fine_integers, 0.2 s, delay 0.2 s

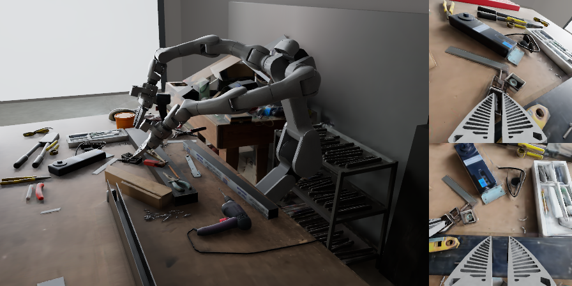R 620 -502 134, 39 3 -92, 8 -100 0, 30. L 661 -298 43, 56 -44 -70, -40 -88 24, 13. Camera 977 1679 822, -33 -88 -34, -94 35 0
61986,-50222,13424,-30640,-1238,-6287,3038,66135,-29768,4299,25604,-4229,9485,1298

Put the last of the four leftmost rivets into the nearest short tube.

61999,-50197,13443,-30622,-1226,-6290,3034,64973,-28555,10507,25590,-4223,9465,7029
